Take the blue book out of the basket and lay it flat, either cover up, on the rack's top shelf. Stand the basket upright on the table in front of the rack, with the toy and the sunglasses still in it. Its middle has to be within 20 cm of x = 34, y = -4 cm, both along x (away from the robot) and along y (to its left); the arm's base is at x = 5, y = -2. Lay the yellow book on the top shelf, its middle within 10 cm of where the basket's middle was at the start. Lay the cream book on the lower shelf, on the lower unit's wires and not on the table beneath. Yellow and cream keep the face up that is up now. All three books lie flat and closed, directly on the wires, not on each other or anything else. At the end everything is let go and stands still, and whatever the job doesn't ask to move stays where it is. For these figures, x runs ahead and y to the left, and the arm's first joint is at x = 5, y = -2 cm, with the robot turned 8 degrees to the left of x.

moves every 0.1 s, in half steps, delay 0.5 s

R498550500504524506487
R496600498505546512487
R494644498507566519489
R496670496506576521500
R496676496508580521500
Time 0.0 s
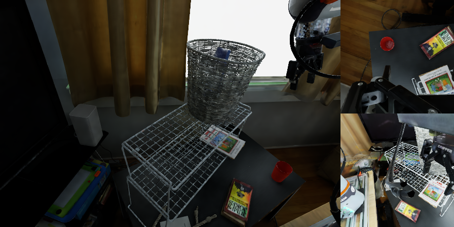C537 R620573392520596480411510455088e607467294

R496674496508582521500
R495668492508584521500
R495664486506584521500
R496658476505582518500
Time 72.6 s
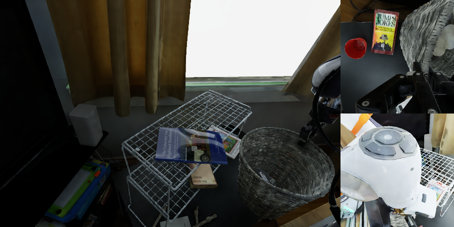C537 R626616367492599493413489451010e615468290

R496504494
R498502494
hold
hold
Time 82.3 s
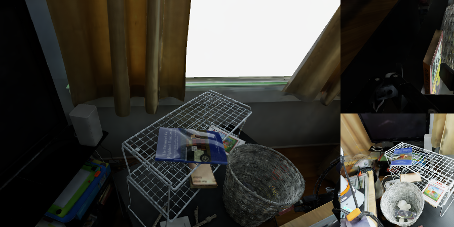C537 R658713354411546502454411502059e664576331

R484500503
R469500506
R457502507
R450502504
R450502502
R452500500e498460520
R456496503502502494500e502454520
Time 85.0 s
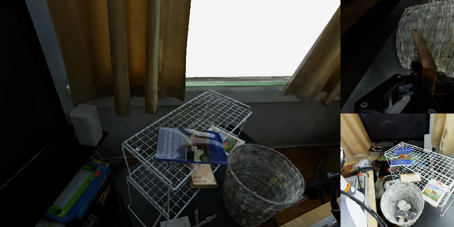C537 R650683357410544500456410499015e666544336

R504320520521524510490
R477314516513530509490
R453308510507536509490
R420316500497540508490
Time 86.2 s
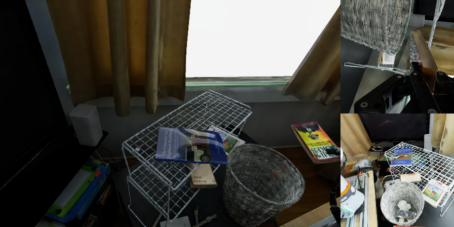C537 R645617362409527533472404502015e654494317

R337454531497508484490
R354458541499504482490
R368460548500500480490
R375462562502494476490
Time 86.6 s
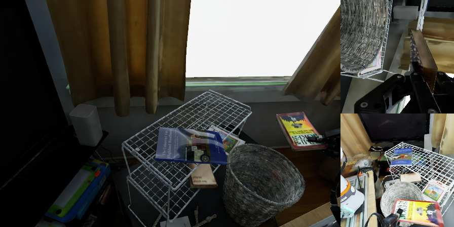C537 R619607364412527539473404507015e638479311

R380464577502490474490
R382464595502484472490
R385464611504480470490
R388466628505476468490
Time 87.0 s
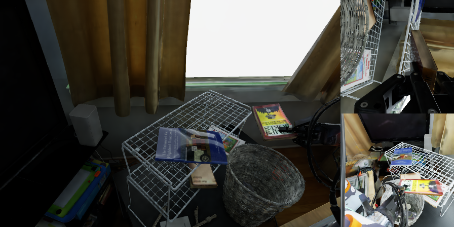C537 R595602371412531537469405507015e623472306

R387468639507474468490
R422478604504484478490
R459494565503492486490
R495510532500500494490
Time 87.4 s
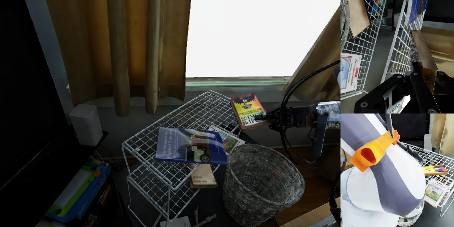C537 R576598382413542527458410503015e612470303

R515516513
R515514507
R513508507
R511502507
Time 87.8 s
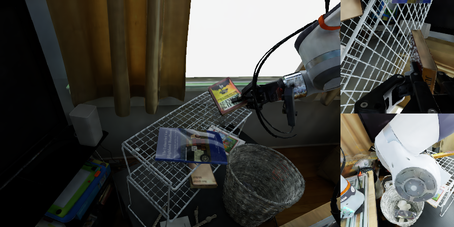C537 R560592397416552517447415494015e607470305

R506500506
hold
hold
hold
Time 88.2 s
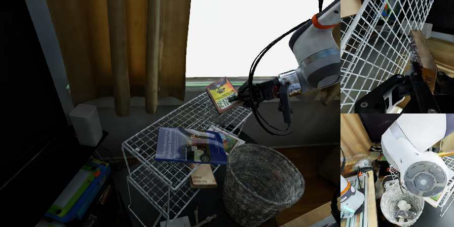C537 R561594398417552517446416496015e607471307

hold
hold
hold
hold
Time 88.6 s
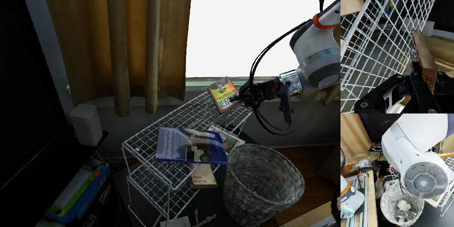C537 R562594399417553519446416496015e607471307

hold
hold
hold
hold
R480520504500498498490
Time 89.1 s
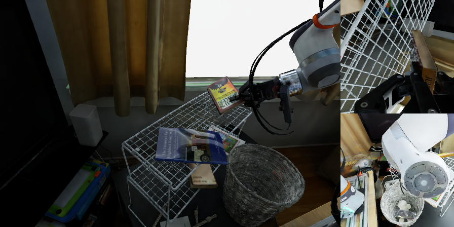C537 R562594399417553518446416495015e607471308

R459540509500494496490
R453552508
R457556511
R471548512
R483540515
R491534515502504504490
R491528515502506504490
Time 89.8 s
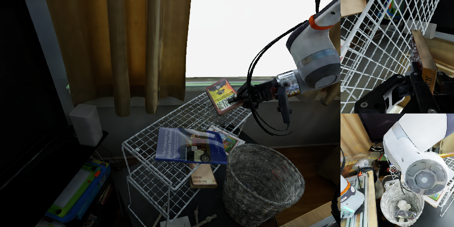C537 R559597399418555516443418494015e607472310

R491518515502504504490
R491508513502504504490
R491500513502504504525
R493496513502504504525
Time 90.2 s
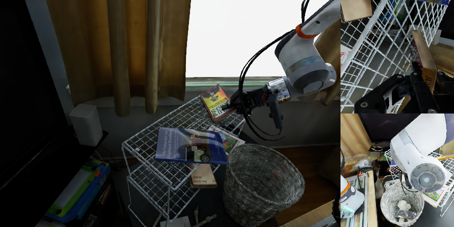C537 R557605398418556514443418493015e608474316

R493496513502504504524
R495496512502504504516
R505506510500504502508
R519514510
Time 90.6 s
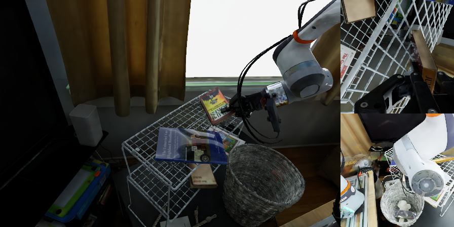C537 R556608398418555515443418493015e609475319

R533520511
R545522512
R557518511
R565512509
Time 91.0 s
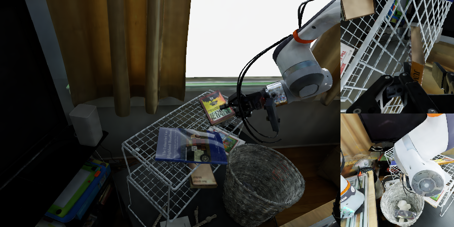C537 R556607400418554516444417493039e609476319

R570502508498496500520
R570492506498494502520
R576462506498494502517
R584438507498496504508
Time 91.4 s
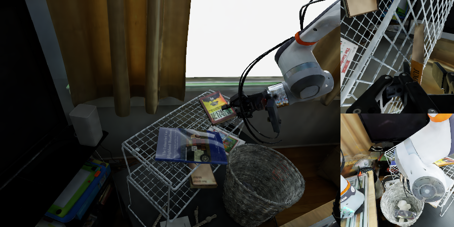C537 R561609402418554518444417495040e611477321

R588416505496496502500
R590400501494498502500
R563420493492498499500
R535448485492498499500
